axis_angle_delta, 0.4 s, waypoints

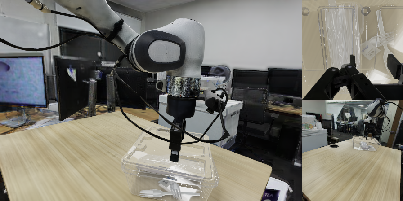R 538 -403 97, -1 1 -100, -93 -36 1, 55. Camera 141 -591 341, 79 57 -21, 59 -81 5

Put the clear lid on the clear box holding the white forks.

position: 0.2 0.0 0.2; rotation: -0.53 -0.52 -0.67 0.8; gripper: 5.5
